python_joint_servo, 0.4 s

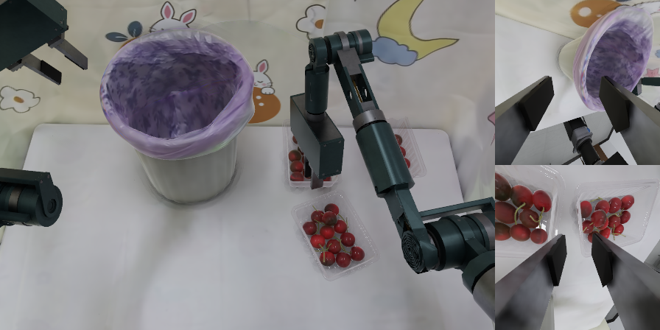R joints -33 107 82 -36 -3 112 86, 522 -123 111, -28 -10 -96, -89 -36 29, 27. L joints -146 -99 86 -92 -25 135 -39, 557 314 349, 13 -46 -88, 22 -85 48, 51. Camera 63 -33 942, 49 5 -87, 10 -100 0
right.servo_j([-0.574, 1.875, 1.438, -0.631, -0.057, 1.953, 1.504])
right.gripper.move(0.027)
left.servo_j([-2.549, -1.732, 1.495, -1.600, -0.441, 2.352, -0.685])
left.gripper.move(0.051)

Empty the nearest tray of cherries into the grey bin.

right.servo_j([-0.595, 1.870, 1.425, -0.630, -0.062, 1.941, 1.487])
right.gripper.move(0.026)
left.servo_j([-2.522, -1.747, 1.509, -1.615, -0.427, 2.341, -0.690])
left.gripper.move(0.050)
